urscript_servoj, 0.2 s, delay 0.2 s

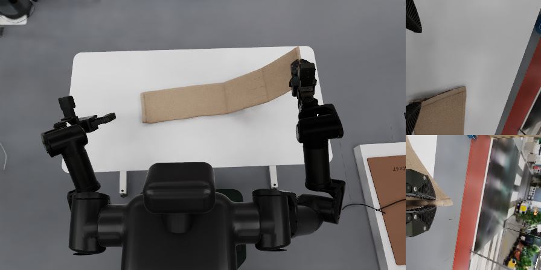R joints -9 -39 -13 -121 -35 58 -8, 592 -436 293, 93 -13 -35, -5 -97 23, 9. L joints -11 14 22 -114 -12 88 -57, 468 337 93, 61 -38 -70, -6 -90 43, 94. Camera -22 -47 1281, 31 -2 -95, -2 -100 1
servoj([-0.1554, -0.6742, -0.2343, -2.1103, -0.6080, 1.0126, -0.1436]) # right
rq_move(230) # right
servoj([-0.1838, 0.2383, 0.3810, -1.9943, -0.2062, 1.5360, -0.9962]) # left
rq_move(0) # left

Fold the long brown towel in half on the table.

servoj([-0.3632, -0.8759, -0.2105, -2.0429, -0.6346, 1.0895, -0.0113]) # right
rq_move(255) # right
